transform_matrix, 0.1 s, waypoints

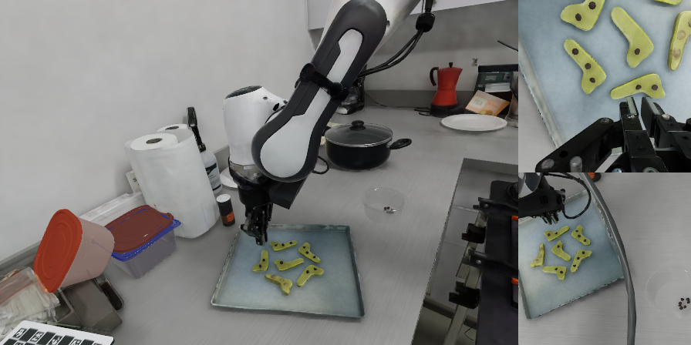R 591 249 68, 2 2 -100, -24 97 1, 13. Camera 251 594 488, 60 -66 -45, -77 -62 -13
matrix: -0.972 -0.236 0.015 0.591 -0.236 0.972 0.016 0.249 -0.018 0.012 -1.000 0.068; gripper: 0.013

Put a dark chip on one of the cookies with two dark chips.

matrix: -0.948 -0.320 -0.007 0.551 -0.320 0.948 0.001 0.184 0.006 0.003 -1.000 0.087; gripper: 0.012
